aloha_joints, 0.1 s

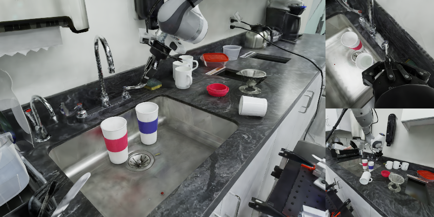R joints -34 36 35 -104 10 155 113, 740 15 94, 37 35 -86, 75 -66 6, 7. Camera 133 572 410, 59 -65 -49, -75 -66 -2
[-0.589, 0.621, 0.606, -1.818, 0.174, 2.700, 1.976, 0.09]

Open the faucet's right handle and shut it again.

[-0.622, 0.685, 0.635, -1.728, 0.129, 2.618, 1.822, 0.00]
